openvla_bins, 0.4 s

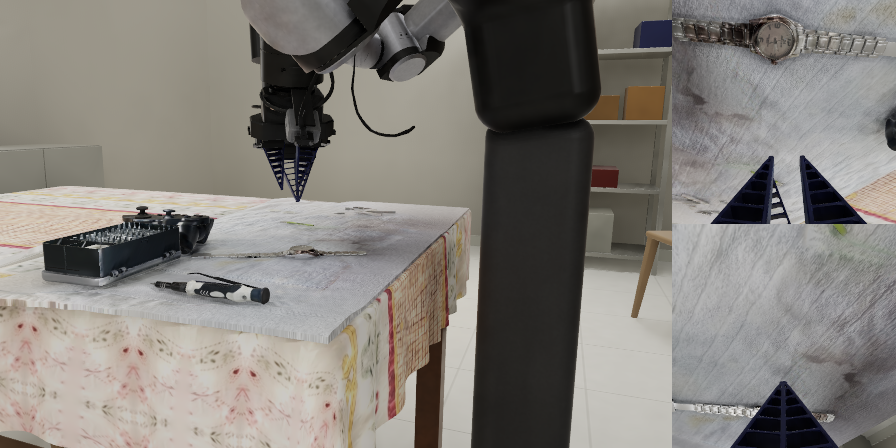R -64 -46 939, 5 100 3, 96 -5 27, 0. L -71 -62 864, -5 91 42, -98 4 -20, 23. Camera 196, 0 -98 -18

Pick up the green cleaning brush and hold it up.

125 126 164 128 75 119 59 128 128 128 128 129 128 57
